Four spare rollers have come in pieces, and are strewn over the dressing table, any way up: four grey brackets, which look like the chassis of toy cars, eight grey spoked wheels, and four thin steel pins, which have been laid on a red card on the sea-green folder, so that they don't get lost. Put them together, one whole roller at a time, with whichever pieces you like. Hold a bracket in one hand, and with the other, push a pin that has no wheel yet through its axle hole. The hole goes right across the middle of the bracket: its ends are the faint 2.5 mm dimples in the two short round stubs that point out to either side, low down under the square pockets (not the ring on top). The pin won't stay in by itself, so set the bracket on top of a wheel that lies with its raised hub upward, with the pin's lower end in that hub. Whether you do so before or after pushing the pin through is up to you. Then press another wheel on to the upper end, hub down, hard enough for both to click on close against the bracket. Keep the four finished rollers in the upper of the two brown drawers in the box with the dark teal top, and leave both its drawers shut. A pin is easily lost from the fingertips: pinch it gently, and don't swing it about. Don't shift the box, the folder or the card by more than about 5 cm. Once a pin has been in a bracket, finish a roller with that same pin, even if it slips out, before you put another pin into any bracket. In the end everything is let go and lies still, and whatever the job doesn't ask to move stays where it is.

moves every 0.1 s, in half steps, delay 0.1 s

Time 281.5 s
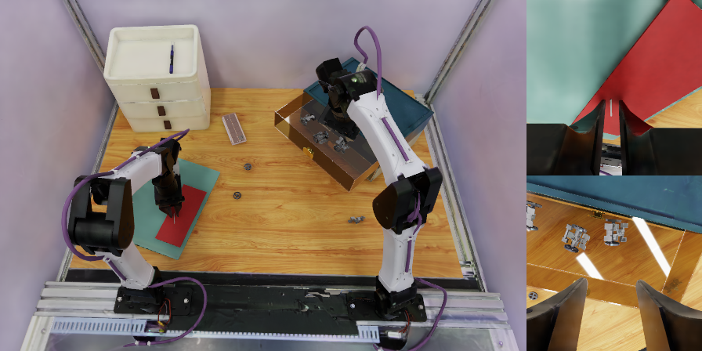C560 R551688394529585543581502441055 L430738355493600503598507518012

R494506502499504496500 L497504499
R494506502499504496500 L497504499
R494506502 L499504498
R494504502 L497504499
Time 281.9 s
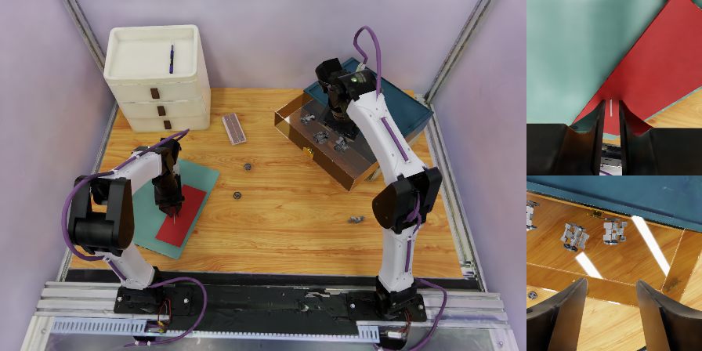C560 R550689394529586543581502441055 L430738355493600503598507518012

L497504499
L499504498
R503496501 L499504498
R503498501 L497504499
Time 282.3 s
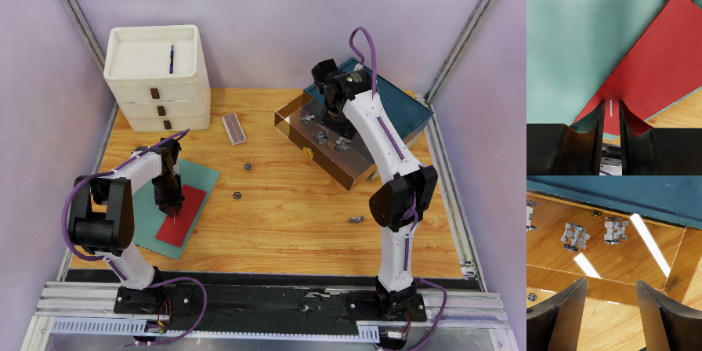C560 R550689394531585542580501440055 L430738355493600503598507518012

L497504499
L497504499
L497504499
R476504481503490508494 L497504499
R453506461505480513494 L497506499
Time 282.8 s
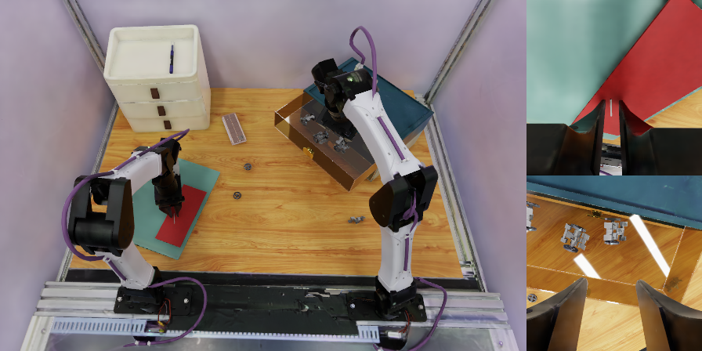C560 R550689394531585542580501440053 L430738355493600503598507518012

R440506449508474518488 L497506499
R423488444514468527488 L497506499501502502495
R417474448519464531488 L497506499501500502495
R421478455519464531488 L497506499501500502494
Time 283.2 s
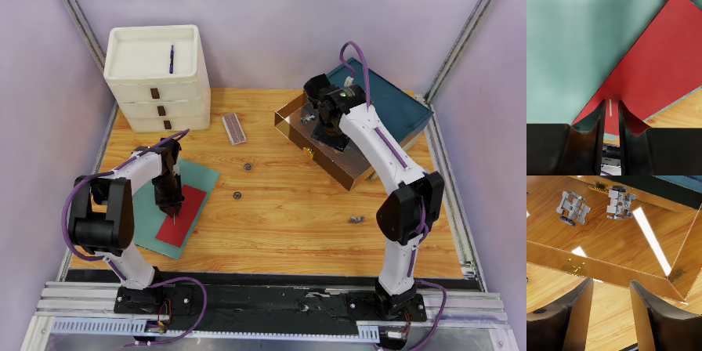C560 R542692384521587545586506449038 L430738355494600503598506518006

R416492453517462530488 L495506498499500504495
R413502452514460529488 L495506498
R419504454514462529488 L492506496
R416508453514462529491 L492506496
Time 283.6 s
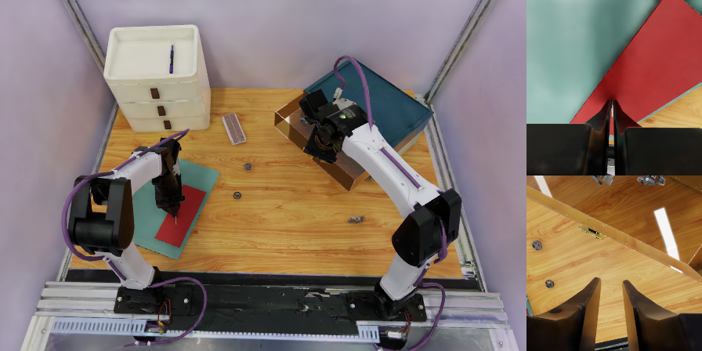C560 R531694376505586551592517464021 L430738355494600503598505518000

R418512452515462531495 L493506498
R421514455515462531500 L492506496499500504504
R420522458516460533500 L493506498
R419526460517460532500 L493506498
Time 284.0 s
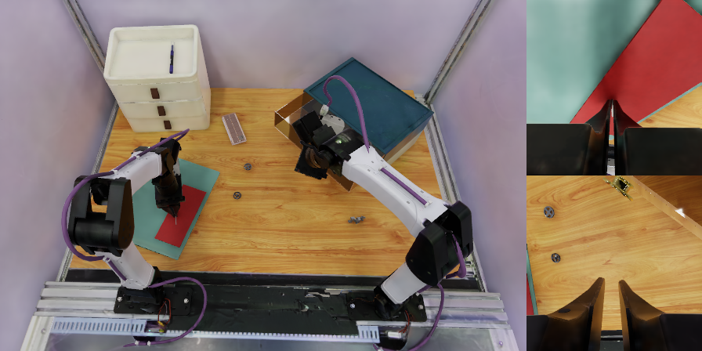C560 R522699367489584553594527478017 L430738355494600503598505518000

R424524465517462532500 L493506498
R422524464517460532500 L494494496
R421524466520460533500 L494484496
R428516470519464531500 L494480496
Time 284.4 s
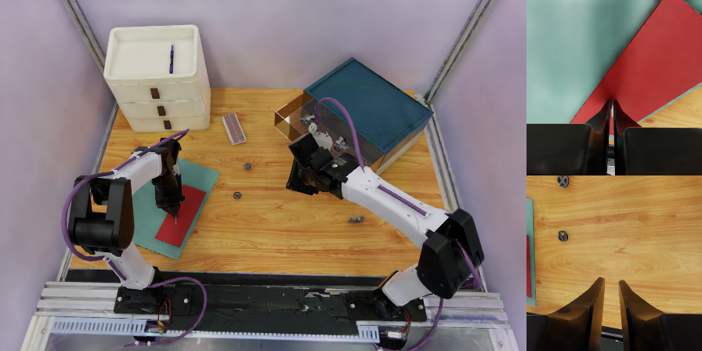C560 R514708361473580553593536492017 L430738355494600503598505518000

R439506477518468528500 L501450497
R449492486515474526500 L508422497
R459484493514480523500 L511416501
R462490488514480521500 L542418511508498487500
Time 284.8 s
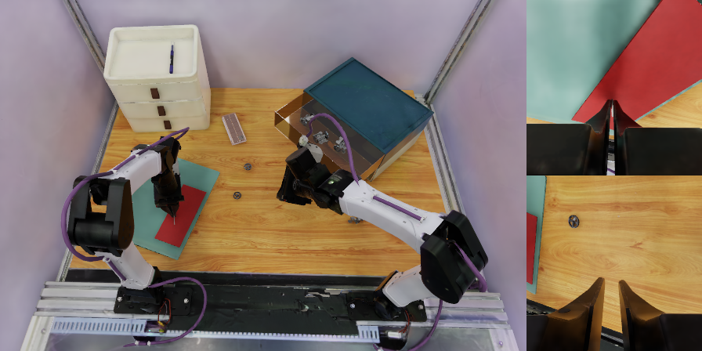C560 R509712358462576553590544502017 L429734355493600502598507518000

R464496481513478519500 L569428510509496471500
R470496481510480516500 L567446504507496470500
R470496481510480516500 L586452510508494461500
R466494482512478517500 L599454517510492454500
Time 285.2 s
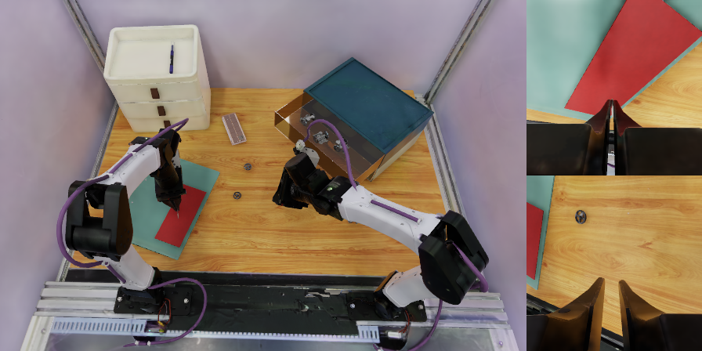C560 R506714356457574552588547506017 L435729356501600504598498520000

R471496483512480515500 L588456516510494461500
R472498480510480516500 L599454523514494455500
R468496481510480518500 L606452531517492450500
R471494483510482516500 L593454529517494456500
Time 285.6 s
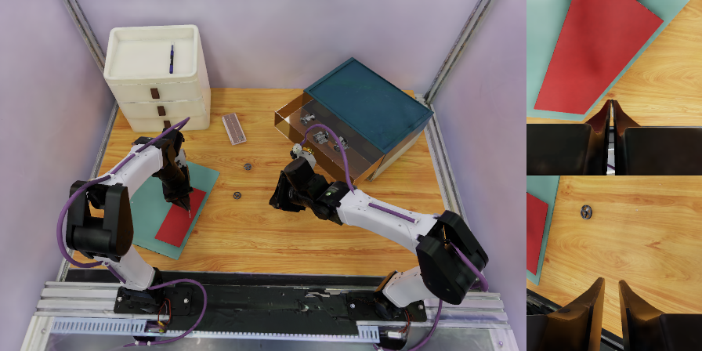C560 R504716355453571552586549511017 L445728357517598505596482523000

R469498479510480516500 L600454527517494452500
R469498479510478516500 L606454525517492450500
R474498481509480514500 L593456519513494457500
R474502479509480514500 L602454520513494453500
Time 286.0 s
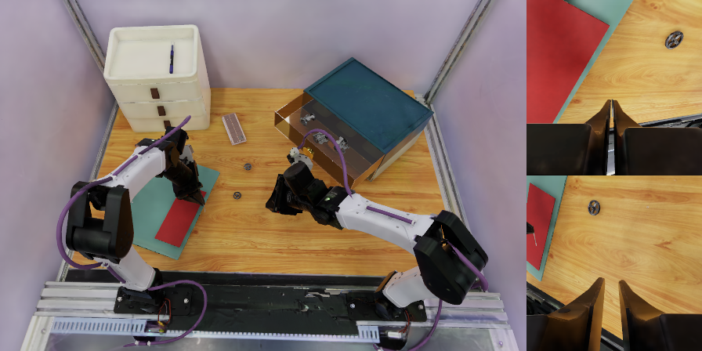C560 R501717353448569551584552515017 L456727360533594510590465525000

R469504479510478516500 L608452524515494446500
R472504480509480514500 L591456519513494453500
R478502484508482510500 L601450522515496451500
R482496489507486508500 L609442528517494445500
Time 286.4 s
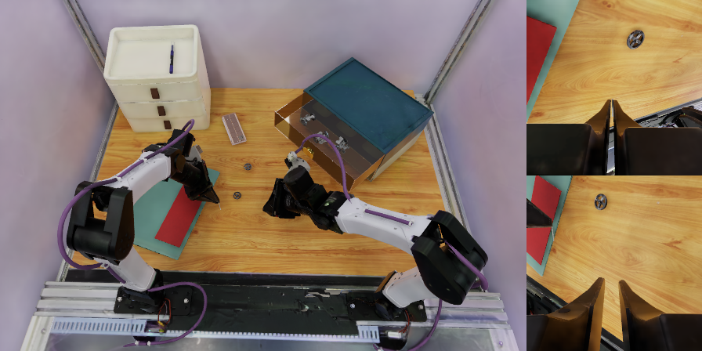C560 R499718351444566550582554520017 L465726362548587515582450528000

R486498490505488507500 L618440529518496441500
R488500489505488507500 L619440527517496439500
R490500489504488505500 L614436528518496441500
R492502490504490505500 L605438527517496445500
